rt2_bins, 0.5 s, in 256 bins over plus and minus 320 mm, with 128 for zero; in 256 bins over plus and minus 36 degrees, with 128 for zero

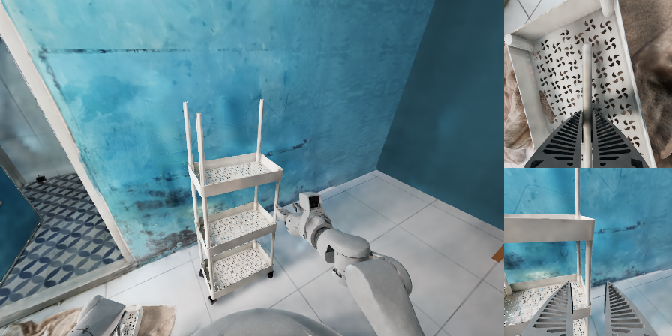R 591 -100 487, 89 22 -39, 21 -98 -5, 59. L 297 553 51, 1 37 -93, -11 -92 -37, 15. Base. Camera 39 26 989, 86 -1 -52, -2 -100 -2

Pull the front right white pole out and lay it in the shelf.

0 128 128 128 128 128 128 127 129 128 128 129 128 128 191 128 128 128
